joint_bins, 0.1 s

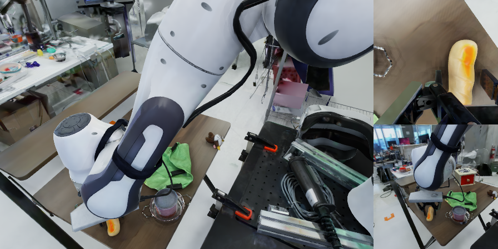R joints 28 56 1 -93 -1 149 62, 582 323 15, -2 0 -100, 55 84 -1, 54. Camera 231 478 630, 41 -64 -65, -84 -54 0

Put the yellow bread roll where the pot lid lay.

128 128 128 128 128 128 128 157
